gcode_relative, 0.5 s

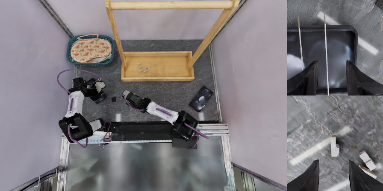R 185 82 44, 19 44 -88, 91 -42 -1, 31. L 229 358 54, 29 -39 -87, -74 -67 5, 30. Camera 47 10 1004, 21 2 -98, 9 -100 0

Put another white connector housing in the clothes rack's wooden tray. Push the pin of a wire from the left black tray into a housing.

T1 G91 G1 X0.0 Y0.0 Z0.0 A0.0 B0.0 C0.0 S31.0
T2 G91 G1 X-0.1 Y-0.8 Z-0.3 A0.4 B0.1 C0.2 S29.1
